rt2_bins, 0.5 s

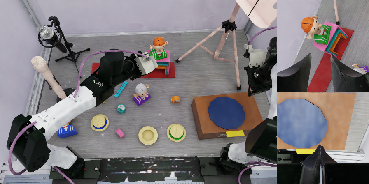R 235 -392 208, 27 3 -96, 11 -99 0, 0. L 348 9 277, 63 -73 -27, -71 -41 -57, 32. Camera -167 13 957, 49 3 -87, -2 -100 -4

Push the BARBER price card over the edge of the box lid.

0 129 107 89 122 162 121 255 120 89 98 142 96 96 161
